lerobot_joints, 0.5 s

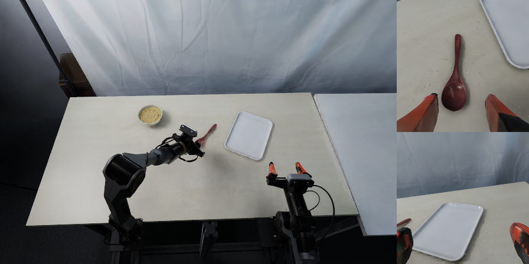R joints -1 1 -1 2 15 5, 183 -295 212, 99 -1 -15, -3 -100 -9, 100. L joints -36 102 -46 21 -14 -19, 362 39 104, 62 -48 -62, -61 -79 1, 43. Camera -182 48 1021, 54 -2 -84, -2 -100 1
{"right_j1.pos": -1.2, "right_j2.pos": 1.2, "right_j3.pos": -1.4, "right_j4.pos": 1.6, "right_j5.pos": 14.9, "right_j6.pos": 5.2, "right_grip.pos": 100, "left_j1.pos": -35.9, "left_j2.pos": 102.3, "left_j3.pos": -45.6, "left_j4.pos": 20.6, "left_j5.pos": -14.0, "left_j6.pos": -19.1, "left_grip.pos": 43}

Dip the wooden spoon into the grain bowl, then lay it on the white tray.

{"right_j1.pos": -1.2, "right_j2.pos": 1.2, "right_j3.pos": -1.4, "right_j4.pos": 1.6, "right_j5.pos": 14.9, "right_j6.pos": 5.2, "right_grip.pos": 100, "left_j1.pos": -35.3, "left_j2.pos": 120.1, "left_j3.pos": -61.2, "left_j4.pos": 21.4, "left_j5.pos": -16.8, "left_j6.pos": -18.7, "left_grip.pos": 32}
